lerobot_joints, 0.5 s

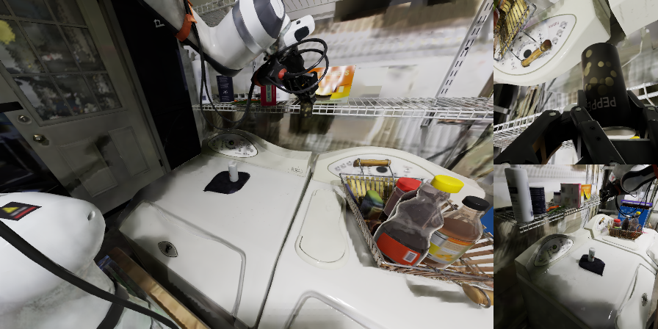R joints 28 -2 -44 -116 -31 149 39, 647 -225 350, 47 -39 -79, 58 81 -6, 41. Camera 62 -322 441, 74 44 -51, 48 -87 -6
{"j1.pos": 28.0, "j2.pos": -2.1, "j3.pos": -44.4, "j4.pos": -115.9, "j5.pos": -30.5, "j6.pos": 148.7, "j7.pos": 39.3, "grip.pos": 47}

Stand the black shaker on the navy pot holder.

{"j1.pos": 28.4, "j2.pos": -12.6, "j3.pos": -29.3, "j4.pos": -133.7, "j5.pos": -55.7, "j6.pos": 143.1, "j7.pos": 79.9, "grip.pos": 2}
